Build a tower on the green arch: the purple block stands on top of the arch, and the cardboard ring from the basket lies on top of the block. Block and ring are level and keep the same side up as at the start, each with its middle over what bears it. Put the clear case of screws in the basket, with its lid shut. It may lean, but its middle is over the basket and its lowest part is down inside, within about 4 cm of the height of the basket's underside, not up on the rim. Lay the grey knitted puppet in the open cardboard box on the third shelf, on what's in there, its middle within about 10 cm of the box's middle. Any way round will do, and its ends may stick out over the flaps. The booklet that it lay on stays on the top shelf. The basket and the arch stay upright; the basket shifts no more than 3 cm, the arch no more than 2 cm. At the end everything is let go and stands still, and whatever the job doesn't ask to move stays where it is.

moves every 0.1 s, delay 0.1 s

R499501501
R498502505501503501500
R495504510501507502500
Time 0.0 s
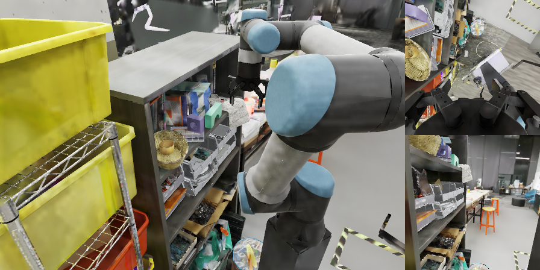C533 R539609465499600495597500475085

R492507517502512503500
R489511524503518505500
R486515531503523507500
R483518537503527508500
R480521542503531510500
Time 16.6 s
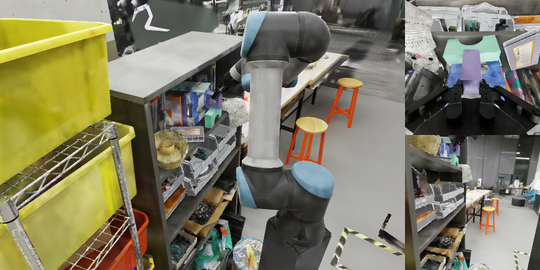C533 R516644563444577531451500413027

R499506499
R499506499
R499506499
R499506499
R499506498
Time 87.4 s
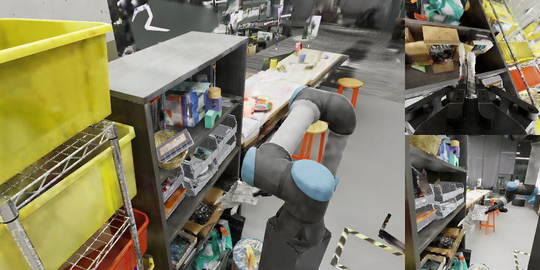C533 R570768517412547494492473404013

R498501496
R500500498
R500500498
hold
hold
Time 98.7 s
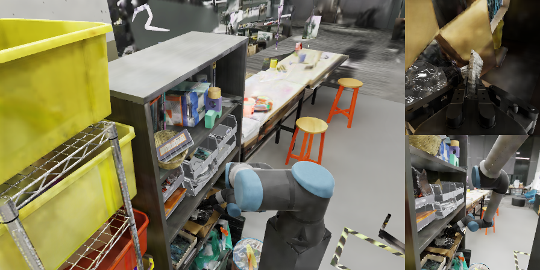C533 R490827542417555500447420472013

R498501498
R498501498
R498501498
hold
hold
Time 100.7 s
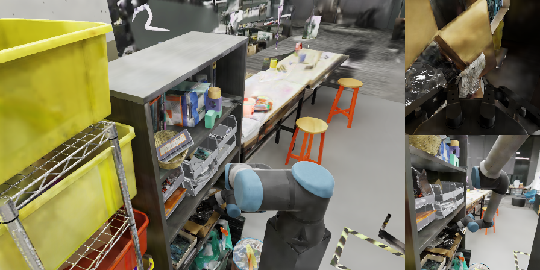C533 R489827542417555499447420472040

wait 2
R514489501
R529479501
R542470501
R551464502
R556461501
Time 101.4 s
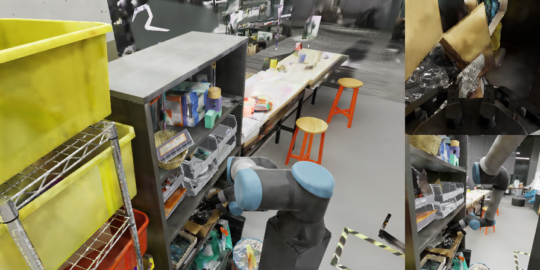C533 R493825542417555499447420472040

R558459501
R560458501
R560458501
R546468500
R531478500
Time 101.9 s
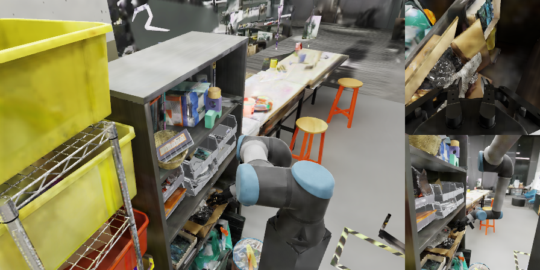C533 R512812542417555499447420472040

R518487500
R509493501
R504496501
R502498501
hold
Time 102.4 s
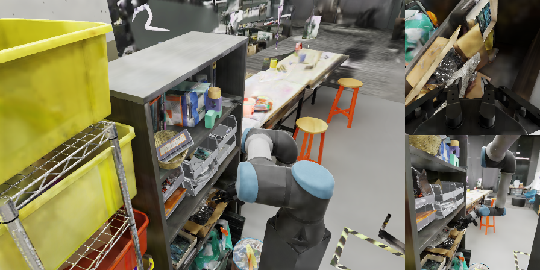C533 R518808542417555499447420472040

hold
hold
hold
hold
hold
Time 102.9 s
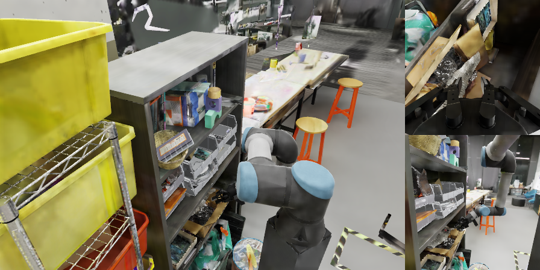C533 R518807542417555499447420472040

hold
hold
hold
hold
hold
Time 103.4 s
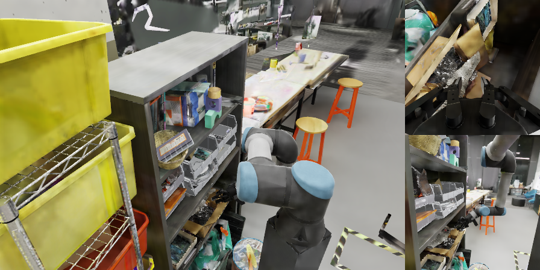C533 R518807542417555499447420472040

hold
hold
hold
hold
hold
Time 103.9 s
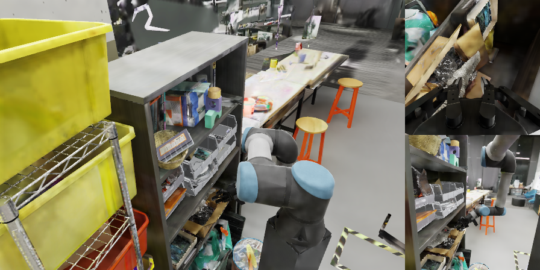C533 R518807543417555499447420472040

done
